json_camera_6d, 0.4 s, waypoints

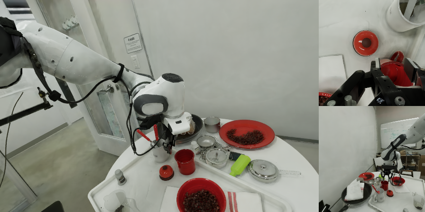R 54 186 689, 4 82 57, 42 -53 74, 40. Camera 578, -24 -89 -38
{"arm": {"position": [0.054, 0.186, 0.689], "rotation": [-0.909, -0.207, 0.363, 0.416, -0.533, 0.737], "gripper": 0.040}}

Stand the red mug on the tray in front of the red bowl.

{"arm": {"position": [0.089, 0.223, 0.655], "rotation": [-0.888, 0.042, 0.459, 0.360, -0.559, 0.747], "gripper": 0.040}}
